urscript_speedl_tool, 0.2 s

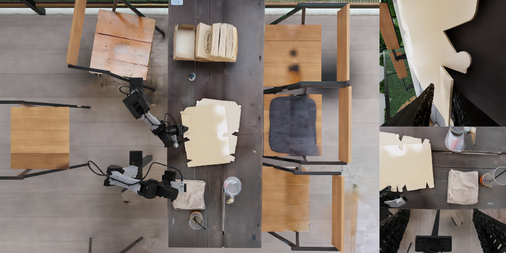R -87 1714 -300, 46 89 1, 1 1 -100, 94. L -44 1996 -17, 78 61 11, -61 79 -4, 27. Camera 2029, -1 100 0, 100 1 0

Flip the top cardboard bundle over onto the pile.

speedl(in_tool([0.000, 0.000, 0.000, 0.00, 0.00, 0.00]), a=5) # right
rq_move(0) # right
speedl(in_tool([0.002, -0.001, -0.002, 0.00, 0.00, 0.00]), a=5) # left
rq_move(180) # left
